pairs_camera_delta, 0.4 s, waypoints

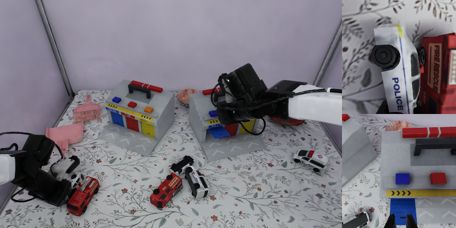R 166 -3 723, -18 8 98, 96 -19 20, 10. L -317 253 695, 17 60 78, 93 15 -32, 22. Camera 657, -1 -77 -64

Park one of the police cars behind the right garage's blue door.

R: position x=-29 y=+29 z=-46 rotation rx=+9.2 ry=-14.7 rz=-29.7 grip=+71 | L: position x=+29 y=-70 z=-52 rotation rx=+0.3 ry=+12.7 rz=+4.1 grip=-22
